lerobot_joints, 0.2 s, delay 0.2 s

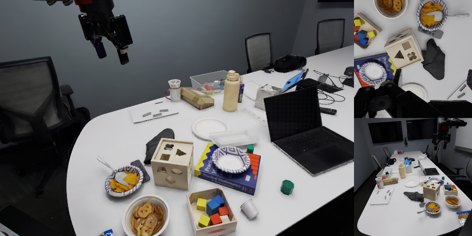R joints -6 -35 -1 -138 1 110 6, 398 -45 519, 11 1 -99, 23 97 4, 87. Camera 26 -395 644, 76 37 -53, 41 -91 -5
{"j1.pos": -5.5, "j2.pos": -34.9, "j3.pos": -1.4, "j4.pos": -137.7, "j5.pos": 0.5, "j6.pos": 110.2, "j7.pos": 5.6, "grip.pos": 100}

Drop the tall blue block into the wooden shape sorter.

{"j1.pos": -15.4, "j2.pos": -11.2, "j3.pos": -3.0, "j4.pos": -135.0, "j5.pos": -0.2, "j6.pos": 128.3, "j7.pos": 1.9, "grip.pos": 100}
